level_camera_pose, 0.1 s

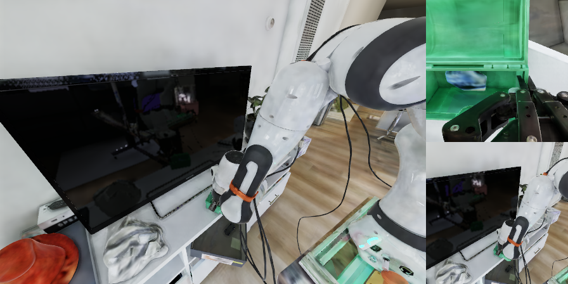R 17 627 418, -17 98 13, -47 4 -88, 4. Camera 684, 1 54 84, 100 -2 0
R504657354483598513453504412004

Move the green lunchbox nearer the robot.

R505657355483598513454504411000
